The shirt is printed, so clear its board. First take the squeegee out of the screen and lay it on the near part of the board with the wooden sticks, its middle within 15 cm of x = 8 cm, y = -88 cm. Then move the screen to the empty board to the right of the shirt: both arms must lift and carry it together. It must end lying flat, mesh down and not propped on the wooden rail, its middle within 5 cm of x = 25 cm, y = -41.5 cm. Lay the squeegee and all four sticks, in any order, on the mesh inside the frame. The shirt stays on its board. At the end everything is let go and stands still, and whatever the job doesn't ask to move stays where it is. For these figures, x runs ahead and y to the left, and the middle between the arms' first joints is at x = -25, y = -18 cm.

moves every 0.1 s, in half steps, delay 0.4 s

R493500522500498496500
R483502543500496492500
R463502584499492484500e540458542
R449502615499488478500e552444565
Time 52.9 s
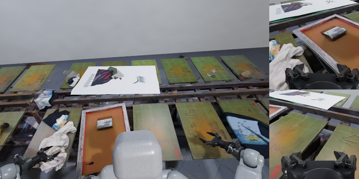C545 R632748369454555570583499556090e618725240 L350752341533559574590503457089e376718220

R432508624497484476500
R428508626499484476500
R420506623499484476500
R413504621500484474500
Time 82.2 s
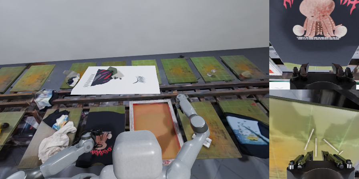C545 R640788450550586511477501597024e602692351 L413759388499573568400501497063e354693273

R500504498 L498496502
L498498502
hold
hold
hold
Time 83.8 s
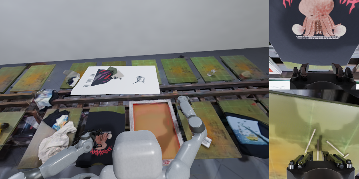C545 R645795450550586510478501597024e601697353 L413758388499573569400501497063e354694272

R496510498
R496510498
R496510498
R496510498
R496510498
R498510498
R498510498
R498512498500498500484
R498514496500498500484
R498514496498498500481
R496512496498498502490
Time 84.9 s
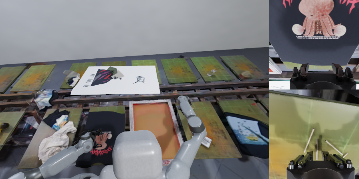C545 R645794451550586511478501598024e600697353 L413758388499573569400501497063e354694272

R494508498
R494504498
R494462498
R494420498
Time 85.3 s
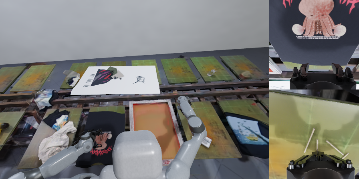C545 R645795450551585511478501597002e601697353 L413758388499573569400501497063e354694272

R502428508
R504464508
R502492500
R504494500
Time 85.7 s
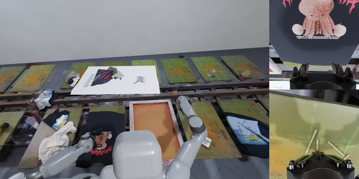C545 R644792449550586510477502597002e601696352 L413758388499573569400501497063e354694272

R504492502
R504492502
R504494502
R502496500
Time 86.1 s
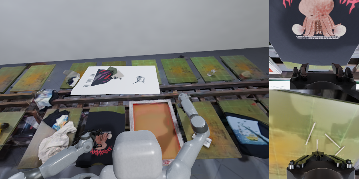C545 R644786450549586511476501597002e603692351 L413758388499573569400501497063e354694272

R502498500
hold
hold
hold
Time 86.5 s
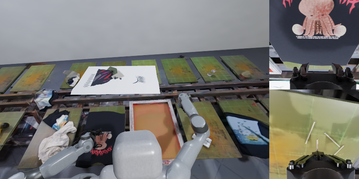C545 R644785450550586511477501597002e603692351 L413758388499573569400501497063e354694272

R488482499500498500508
R474464498500496500500
R426452500502486500500
R388454497502478500500
R358474495500472502500
R356490493500472502500e496462496
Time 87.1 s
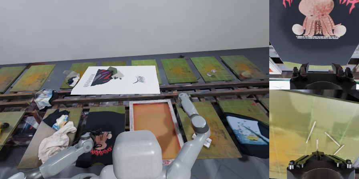C545 R643783450550586511476502597002e604691350 L413758388499573569400501497063e354694272

R352500491500472502500e486462505
R352496493500472500500
R348496495500470500500
R348498493498470500500
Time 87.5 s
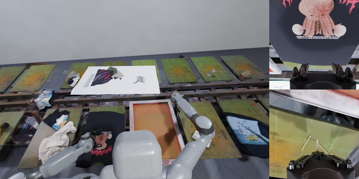C545 R621777449548586518463501593002e606684347 L413758388499573569400501497063e354694272

R354522493500472500500
R360544496500472500500e450494535
R398574490498478500500e454508535
R434584490498484498500
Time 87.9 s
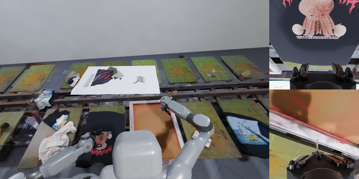C545 R593777447544586527446501584002e602679349 L413758388499573569400501497063e354694272

R469570490496492498500
R481550491496494500500
R492522500
R498510498
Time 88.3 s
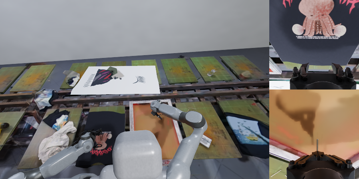C545 R569785447538586534434500575002e595679355 L413758388499573569400501497063e354694272

hold
hold
hold
R498500500500500500514
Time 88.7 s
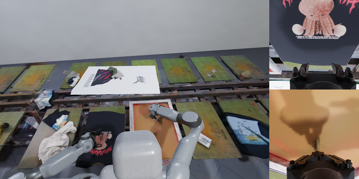C545 R566793445538586534431501573002e592683357 L413758388499573569400501497063e354694272

R498498500500500500514
R508476500502506500510
R518454499502510500500
R556426501506524502500
R590408501510536503500
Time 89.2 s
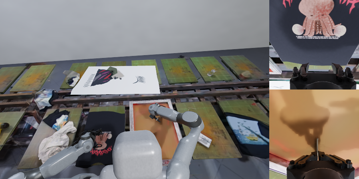C545 R566794445538586534431501573005e592683357 L413758388499573569400501497063e354694272

R624432502512546505500
R640464500512552505500
R653490493512556505506e527498478
R653496491512554503506e519500483
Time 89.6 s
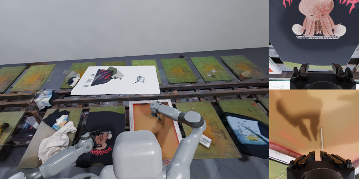C545 R574784445542585531440500580015e595679355 L413758388499573569400501497063e354694272

R655502493510554501506
R651510495510554503500
R621538491508544502500
R591556491506532502500
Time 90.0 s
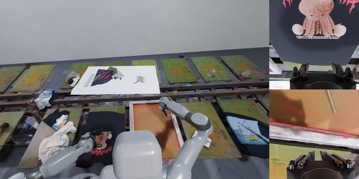C545 R602778444548585522472491596018e601678350 L413758388499573569400501497063e354694272

R551554493502520502500
R528538496502512500500
R506518502
R500506500
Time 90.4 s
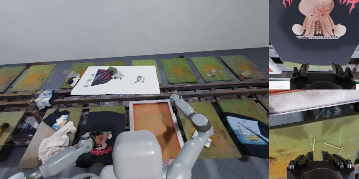C545 R629781444553584511504484599022e603683350 L413758388499573569400501497063e354694272

hold
hold
R510512503
R522526505
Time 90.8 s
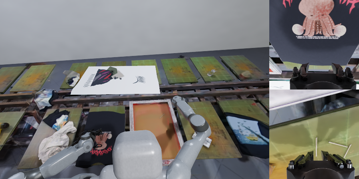C545 R635788443553584508511484598022e602688351 L413758388499573569400501497063e354694272

R516526501
R504518498
R496514502
R498514500
R498514500
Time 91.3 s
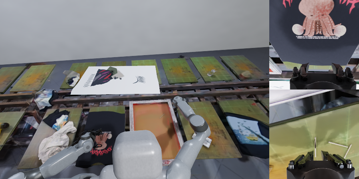C545 R638790443553584508512483598022e602690351 L413758388499573569400501497063e354694272

R498512500
R498508500
R496508498
R496508496
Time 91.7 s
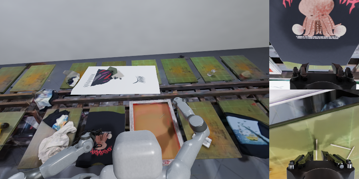C545 R638793443553584508512483598022e602691352 L413758388499573569400501497063e354694272

R496508496
R496508496
R496508496
R496508496
R496508496
R496506496498498502495
R496506496498498502495
R498506496498498502490
R498508498500500502493
R500508498500500502491
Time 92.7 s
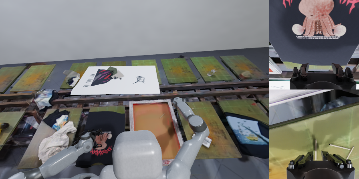C545 R638793444553584508512483598022e601692352 L413758388499573569400501497063e354694272

R500508498500500502495
R500510498498500502490
R500510498498500500493
R498504498
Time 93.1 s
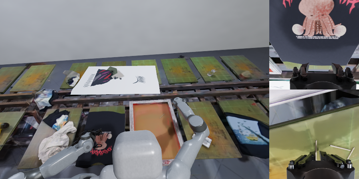C545 R638794444553584509511483598012e602692352 L413758388499573569400501497063e354694272

R498502496
R498458496
R498416496
R502428508
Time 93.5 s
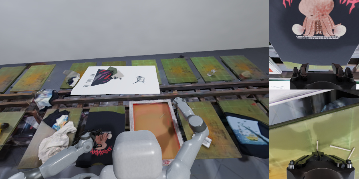C545 R638794444552585508512483598002e601692352 L413758388499573569400501497063e354694272

R504468508
R502498498
hold
hold
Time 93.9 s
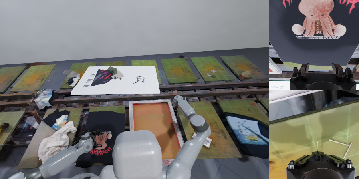C545 R638786443553585508511484598002e603688351 L413758388499573569400501497063e354694272

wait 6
R488482497500494500508
R476466495500488500500
R436454490502472502500
R403454484502458502500
R377472479502450502500
R371490476500448502500
